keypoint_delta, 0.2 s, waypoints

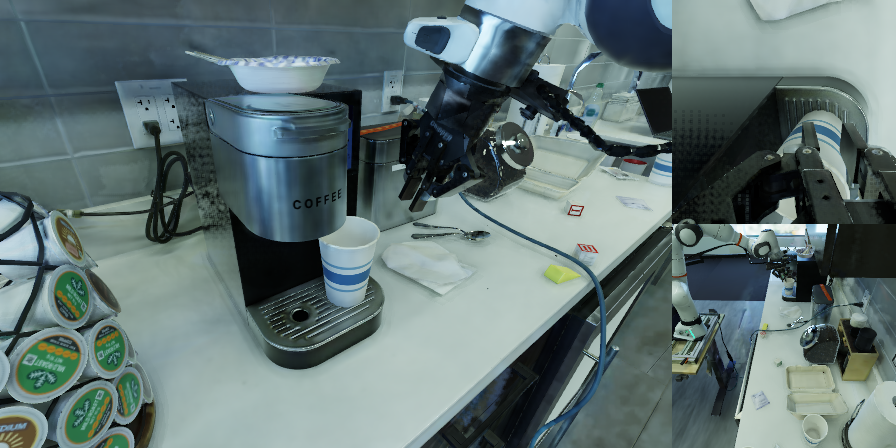R 109 187 408, -25 95 19, 43 28 -86, 22. Camera 387, 1 49 87, 100 -1 0

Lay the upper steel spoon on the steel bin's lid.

R545517535523498520488495519
